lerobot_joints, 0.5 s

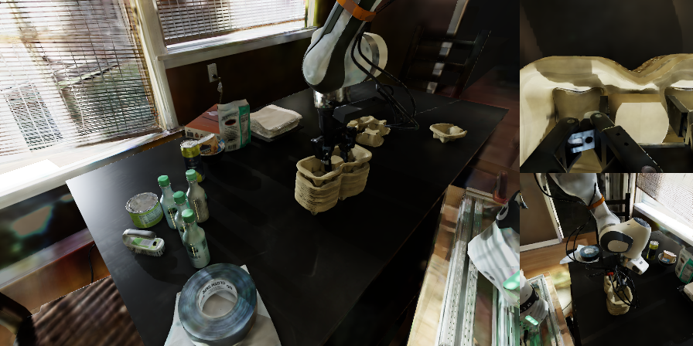R joints 15 15 -27 -142 13 139 1, 393 -94 130, -24 9 -97, 39 92 -2, 56. Camera 199 506 540, 50 -64 -58, -80 -59 -4
{"j1.pos": 14.7, "j2.pos": 14.6, "j3.pos": -27.4, "j4.pos": -142.0, "j5.pos": 13.1, "j6.pos": 139.2, "j7.pos": 0.6, "grip.pos": 64}

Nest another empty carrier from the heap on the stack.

{"j1.pos": 13.2, "j2.pos": 17.8, "j3.pos": -25.1, "j4.pos": -142.3, "j5.pos": 17.7, "j6.pos": 142.7, "j7.pos": -3.1, "grip.pos": 19}
